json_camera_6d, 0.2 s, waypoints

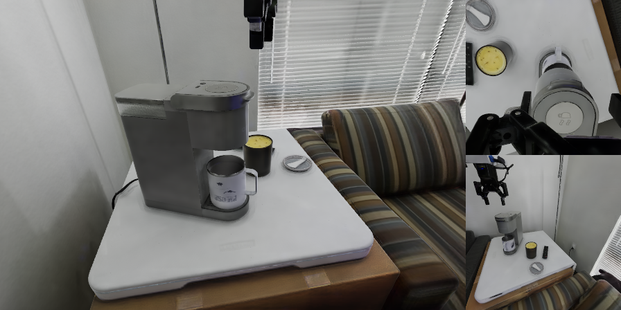R 51 -190 419, 3 85 53, -29 52 -80, 83. Camera 434, -4 -86 -51
{"arm": {"position": [0.051, -0.190, 0.419], "rotation": [0.955, 0.129, -0.266, -0.293, 0.516, -0.805], "gripper": 0.083}}

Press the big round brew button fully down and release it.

{"arm": {"position": [0.063, -0.194, 0.405], "rotation": [0.962, 0.124, -0.242, -0.271, 0.496, -0.825], "gripper": 0.088}}
